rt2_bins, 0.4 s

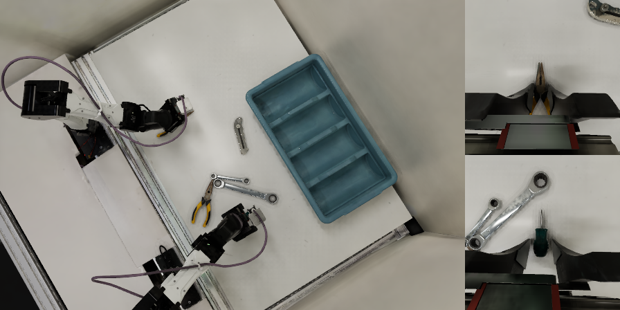R 295 -249 24, 69 1 -73, 2 -100 1, 50. L 291 176 19, 72 -3 -69, -3 -100 0, 34. Camera 294 -176 1340, 6 10 -99, 85 -52 0

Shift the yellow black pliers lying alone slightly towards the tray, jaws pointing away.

0 128 128 146 128 126 130 107 128 128 128 128 128 128 255
